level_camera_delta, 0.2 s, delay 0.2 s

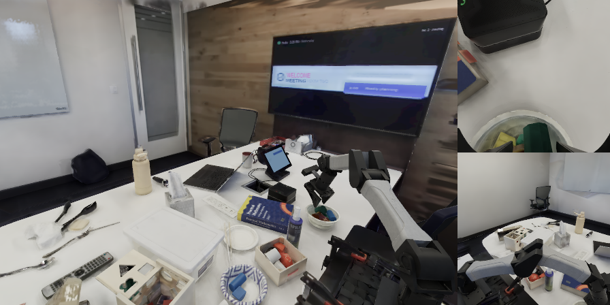R 460 585 931, -9 91 41, 88 -12 46, 54. Camera 669, 1 34 94, 100 -3 0

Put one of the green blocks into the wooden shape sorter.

R505526501501499496501
